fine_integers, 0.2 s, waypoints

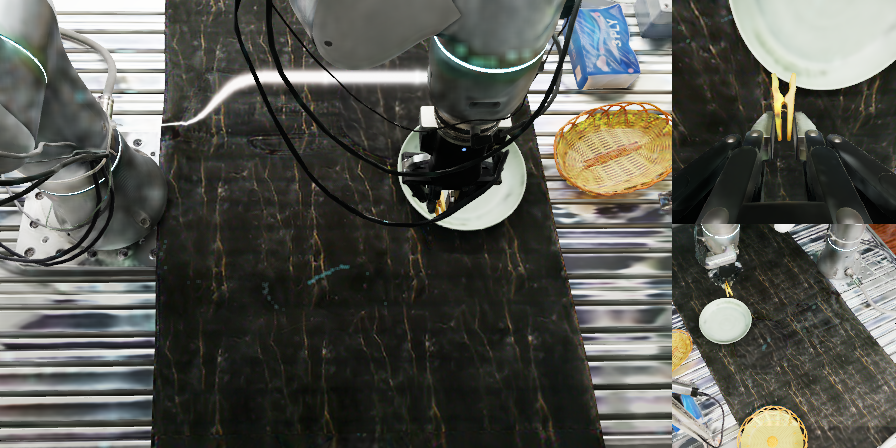R 463 -98 115, 3 -12 -99, 99 -14 4, 13. Camera 275 -376 842, 6 34 -94, 99 -12 2
46320,-9811,11451,22902,19901,-832,1341

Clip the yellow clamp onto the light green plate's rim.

44314,-7499,11185,22291,18888,-1984,4
